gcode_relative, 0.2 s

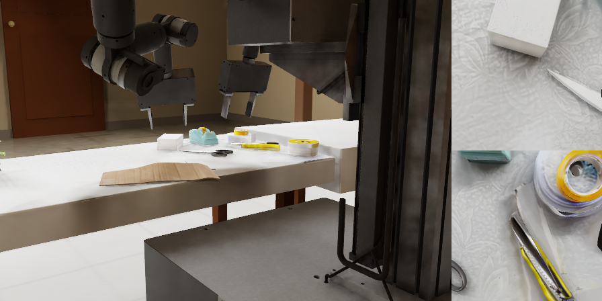R 523 -193 107, 28 5 -96, 5 -100 -4, 86. L 545 34 95, 45 -28 -85, -41 -91 8, 86. Camera -644 644 265, 81 -55 -19, -56 -83 0

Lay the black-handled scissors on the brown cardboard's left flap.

T1 G91 G1 X-8.7 Y7.6 Z-2.1 A0.3 B-1.8 C2.6 S86.0
T2 G91 G1 X-8.4 Y2.9 Z0.0 A-0.1 B2.3 C3.7 S86.0
